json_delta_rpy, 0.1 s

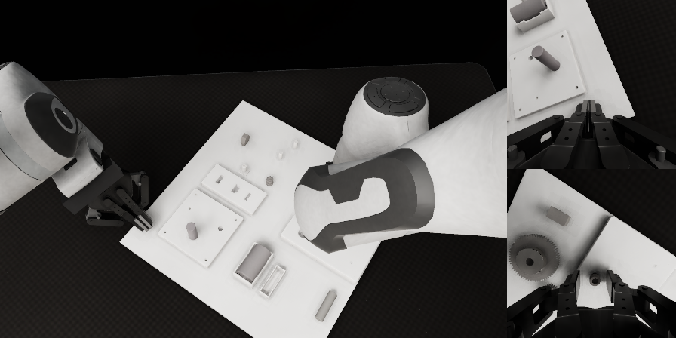R 482 -158 41, 0 0 -100, -100 6 0, 32. L 481 194 30, -28 -47 -84, -58 78 -24, 1. Camera 156 5 771, 50 -1 -87, -2 -100 0

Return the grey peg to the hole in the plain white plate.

{"right": {"position": {"x": -0.1, "y": -0.1, "z": 7.9}}, "left": {"grip": 0.00}}
